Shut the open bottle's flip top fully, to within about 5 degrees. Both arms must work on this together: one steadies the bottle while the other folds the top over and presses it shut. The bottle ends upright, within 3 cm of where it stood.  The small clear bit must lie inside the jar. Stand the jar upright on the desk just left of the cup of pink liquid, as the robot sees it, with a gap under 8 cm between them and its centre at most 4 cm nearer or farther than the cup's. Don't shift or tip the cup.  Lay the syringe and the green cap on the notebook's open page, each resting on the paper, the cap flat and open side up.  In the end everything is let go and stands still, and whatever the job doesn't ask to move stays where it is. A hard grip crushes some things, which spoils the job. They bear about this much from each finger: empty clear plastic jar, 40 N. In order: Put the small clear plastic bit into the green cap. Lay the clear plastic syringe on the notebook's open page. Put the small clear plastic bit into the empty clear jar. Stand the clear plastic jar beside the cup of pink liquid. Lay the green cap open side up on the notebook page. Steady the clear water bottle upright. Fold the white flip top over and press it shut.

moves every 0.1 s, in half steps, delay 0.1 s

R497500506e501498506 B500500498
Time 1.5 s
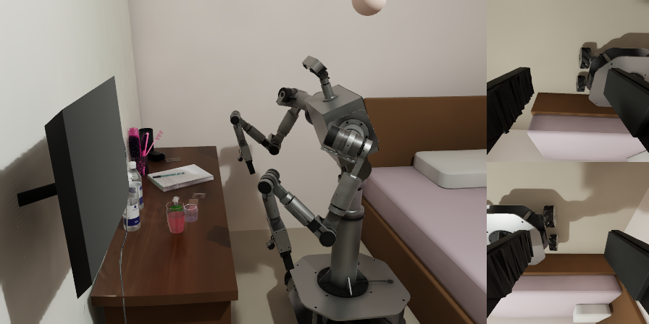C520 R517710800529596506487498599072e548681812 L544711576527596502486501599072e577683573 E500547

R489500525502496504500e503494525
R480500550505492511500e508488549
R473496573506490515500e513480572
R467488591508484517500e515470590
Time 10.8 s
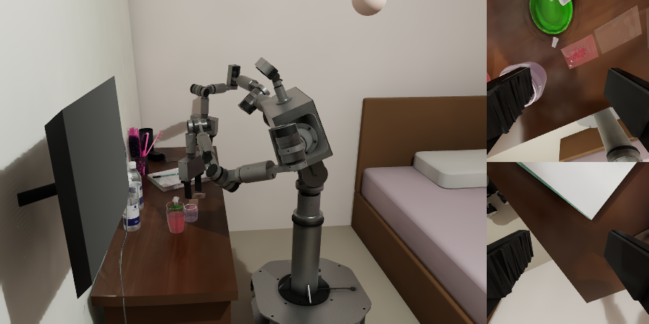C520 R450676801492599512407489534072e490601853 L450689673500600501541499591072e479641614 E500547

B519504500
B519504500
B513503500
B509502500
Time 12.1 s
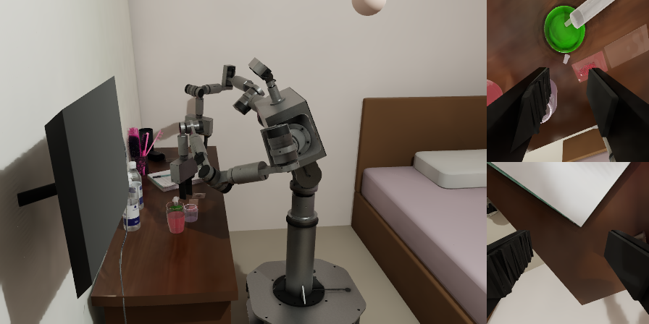C520 R445676799492599512407489534072e484601852 L443691671501600501543499590032e473641612 E500547

L500526500500500500494e490496483
L496528496
L498528498
L500528498
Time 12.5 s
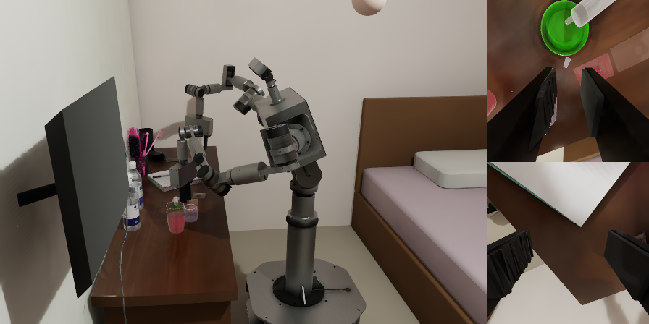C520 R445676799492599512407489534072e484601852 L443696671501600501544499590024e472641610 E500547

L500526498
L500526500e493496487
L500528500e491494487
L498528496
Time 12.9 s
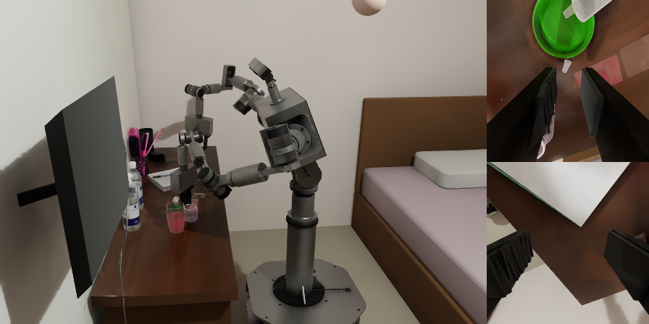C520 R445676799492599512407489534072e484601852 L443702671501600501544499590024e472643609 E500547

L500528498
L500528500
L500526500
L500518498e493494491
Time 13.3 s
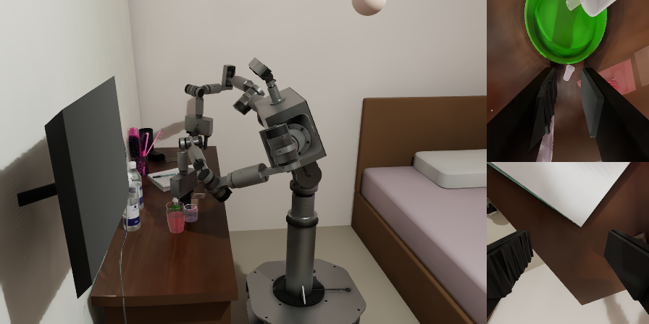C520 R445676799492599512407489534072e484601852 L442708671501600501543499590024e473644608 E500547

L502512498e491490491
L498506498500500502483
L498502500500500500483
L498500498
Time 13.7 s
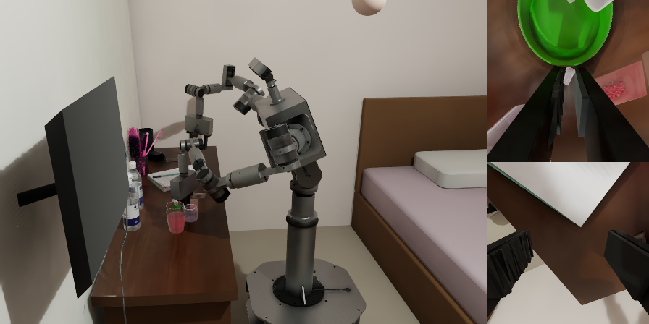C520 R445676799492599512407489534072e484601851 L442709671500600501544499590009e472643607 E500547

L500500498
hold
hold
L500488500
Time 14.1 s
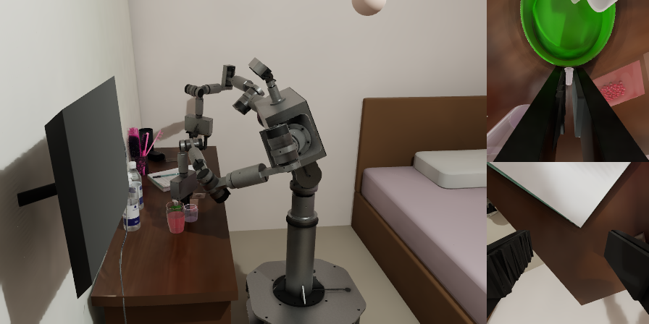C520 R444676799492599512407489534072e484601851 L442709671500600501544499590007e472643606 E500547

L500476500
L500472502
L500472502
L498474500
